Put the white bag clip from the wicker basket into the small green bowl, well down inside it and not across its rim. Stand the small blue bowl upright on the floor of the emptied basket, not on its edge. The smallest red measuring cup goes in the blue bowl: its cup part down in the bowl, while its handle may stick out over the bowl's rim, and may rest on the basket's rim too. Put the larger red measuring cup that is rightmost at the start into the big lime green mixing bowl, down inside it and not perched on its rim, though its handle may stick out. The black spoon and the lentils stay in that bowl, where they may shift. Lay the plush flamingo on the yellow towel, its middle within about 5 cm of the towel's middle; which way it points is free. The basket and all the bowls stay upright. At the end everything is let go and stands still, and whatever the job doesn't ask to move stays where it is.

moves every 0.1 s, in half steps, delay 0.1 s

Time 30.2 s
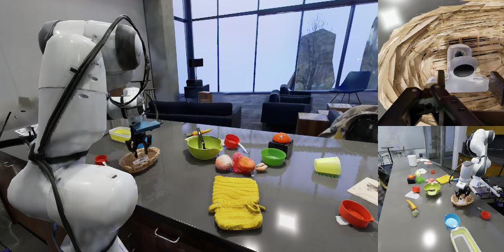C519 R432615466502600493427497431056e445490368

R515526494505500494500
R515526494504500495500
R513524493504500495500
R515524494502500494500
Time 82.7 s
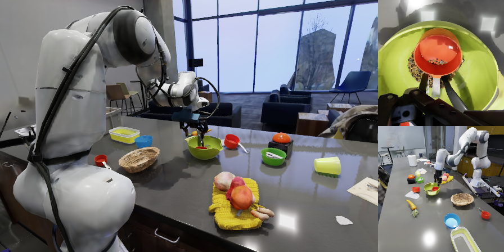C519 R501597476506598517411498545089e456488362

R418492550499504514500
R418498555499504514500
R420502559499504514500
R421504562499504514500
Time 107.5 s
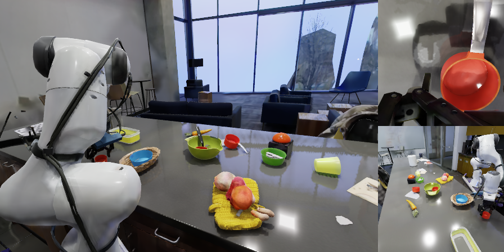C519 R373623473483598513436500423084e433497378

hold
R499502502500500500460
R499502502500500500460
R499502502500500500460
R499502502500500500460
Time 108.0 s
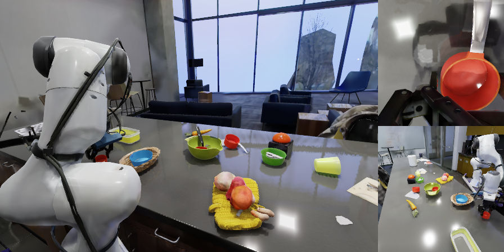C519 R373623473483598513436500423063e433497377

R500502500500500500460
R500502500500500500460
R500502500500500500460
hold
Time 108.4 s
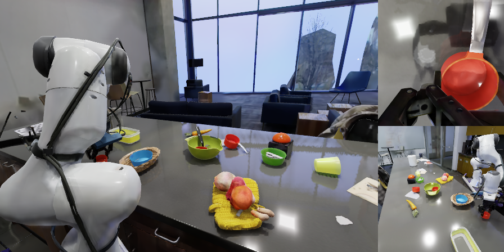C519 R373623473483598513436500423063e433497377

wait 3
R500478500
R500452500
R504426501498502499490
R508404499497502498490
R521398496494504495490
R531398494491504493490
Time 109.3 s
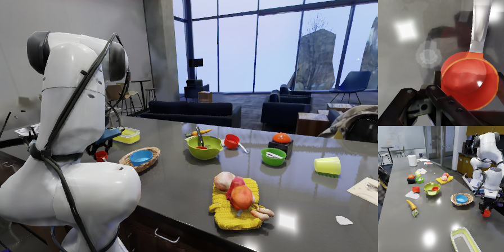C519 R375613473486598513436501424063e433493373

R549414490487506490490
R560428489486506492490
R570448489485508490490
R577464489485508490490
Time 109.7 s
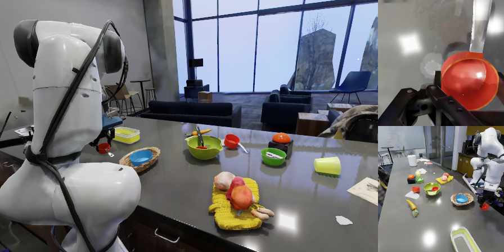C519 R384603471494600508433502426063e434489367

R581476490485506490490
R583484492486504492490
R586488491487504490490
R587490492486502489490
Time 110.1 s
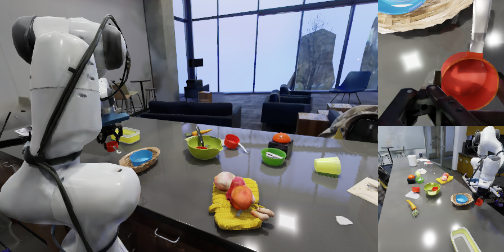C519 R397601468500600500429500429063e436488365

R587488492486500489490
R589488494486500489490
R588490495486500489490
R589492497486500489490
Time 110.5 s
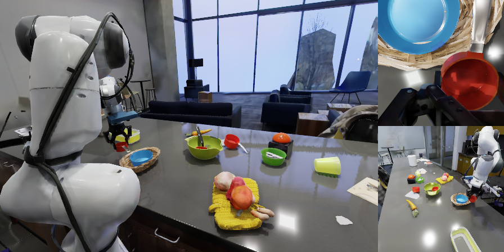C519 R411601466507599492426500432063e438488365

R588498495486498489490
R586502497486498489490
R581518498489498491490
R576530501489498494490
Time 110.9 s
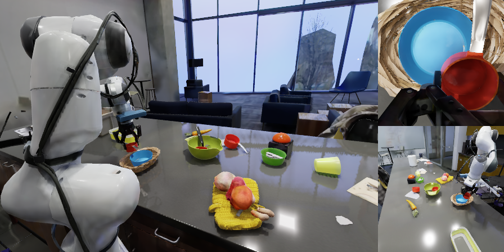C519 R425602463514598485425501434063e440488366

R552550505494496498490
R533560506494494501490
R514562508498494503490
R503548512499492504490
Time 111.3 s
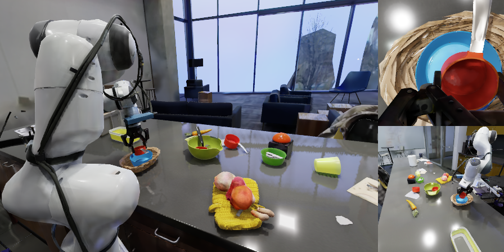C519 R432608462516597481424500435063e441489368

R499540514502492504490
R498534516502494504490
R498532516505494504490
R499532514505494504490
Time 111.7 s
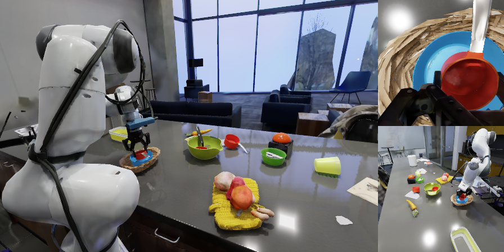C519 R432613462516597481424500435063e442491370

R499530514503494502490
R497528513
R497528513
R496526515
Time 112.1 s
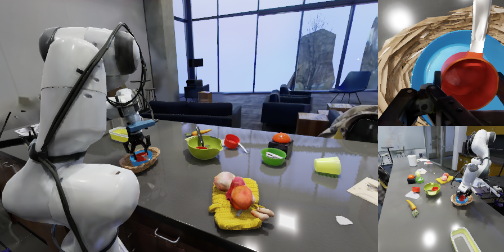C519 R432616462516597481425500434063e442492372

R496522515
R496516515
R496512515
R496508515
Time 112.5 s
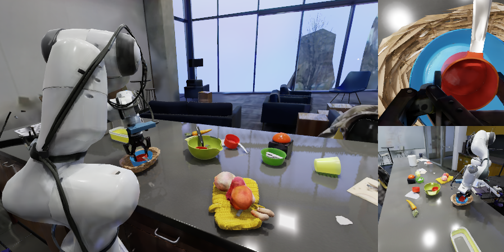C519 R432618462516597481425499434063e442493373

R496508515
R499508512
R498506509
R499504504
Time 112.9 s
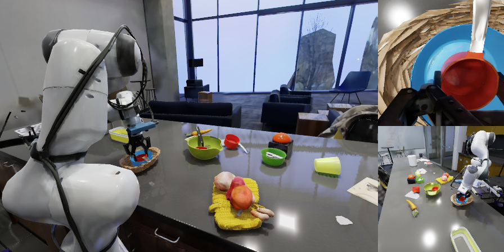C519 R432619463516597482426500433063e442493373

hold
hold
R500498503
R500496503
R500498503
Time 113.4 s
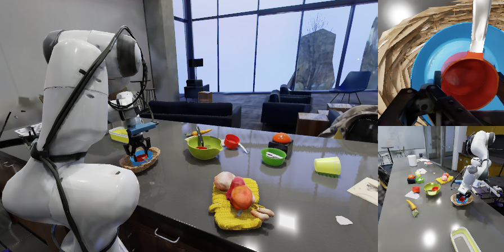C519 R432619463516597483426500433063e442493373

hold
hold
hold
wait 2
R501500498499502502514
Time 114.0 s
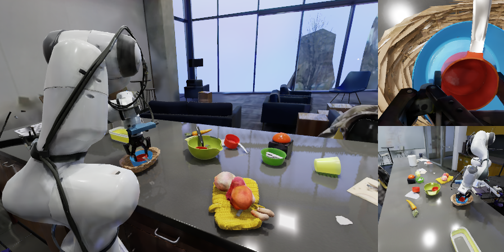C519 R432619464516597483426500433063e442493373

R501500498499502502510
R501500498500502500510
hold
hold
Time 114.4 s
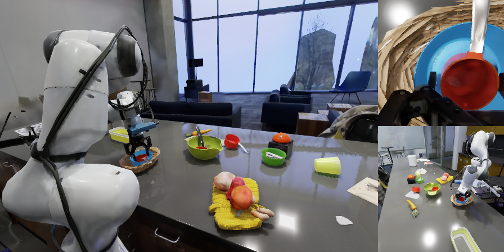C519 R432619464516597483426500433073e443493373

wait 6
R493476502
R491454505
R487428507
R484408508
R483398505
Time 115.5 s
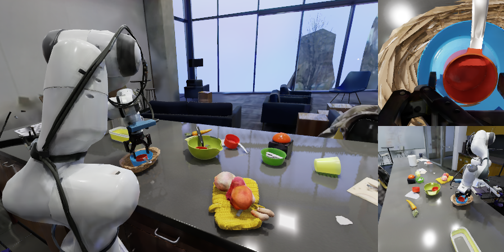C519 R432613466516597483425501434073e442492372

R486396502
R490398497
R492400494
R493400492
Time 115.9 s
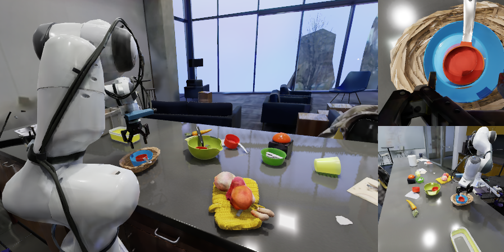C519 R431599467516597483425501434073e441489368

R493402492
R493428492
R493456492
R493480492
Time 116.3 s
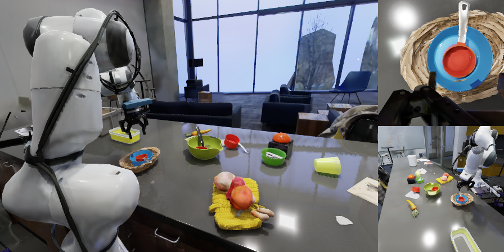C519 R431588467516597484425501434073e441487365

R493492492
R495494493
R497494495
R500494497
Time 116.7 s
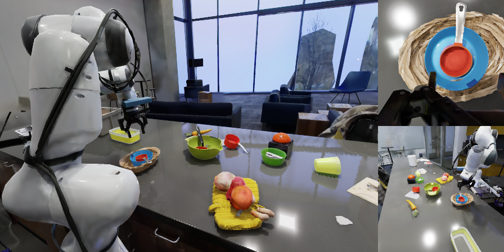C519 R430587466516597483425500433073e441487364

R501496498
hold
hold
hold
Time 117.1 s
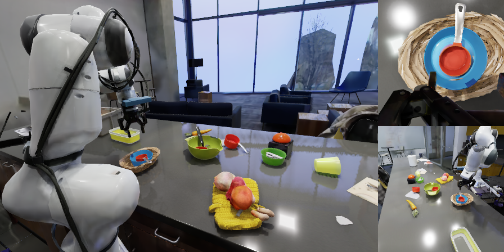C519 R430586466516597483426500433073e440487364

hold
hold
hold
hold
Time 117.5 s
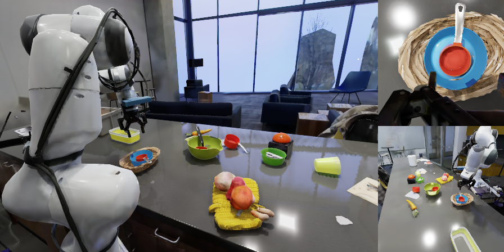C519 R430586466516597483426500433073e440487364

hold
hold
hold
hold
